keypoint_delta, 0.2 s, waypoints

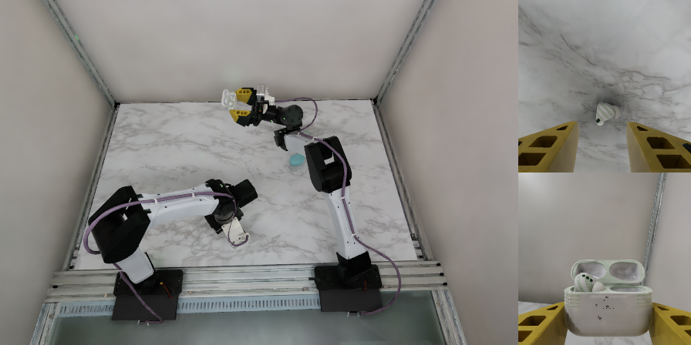R -73 669 632, -95 -32 3, 9 -16 98, 58. L -102 897 321, -6 99 10, -81 1 -59, 34. Camera 938, 1 87 50, 100 -1 0

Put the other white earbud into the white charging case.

R500500500504493540496507460 L503524492470490525478493529
